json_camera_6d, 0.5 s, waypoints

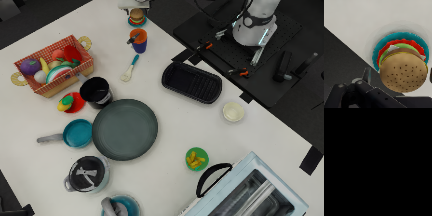R -124 -475 1047, 3 26 96, -100 2 2, 88. Camera 769, 0 -45 -89
{"arm": {"position": [-0.124, -0.475, 1.047], "rotation": [0.010, 0.964, -0.264, -1.000, 0.016, 0.023], "gripper": 0.088}}

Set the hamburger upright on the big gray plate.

{"arm": {"position": [-0.129, -0.474, 1.051], "rotation": [0.014, 0.959, -0.284, -1.000, 0.013, -0.003], "gripper": 0.088}}
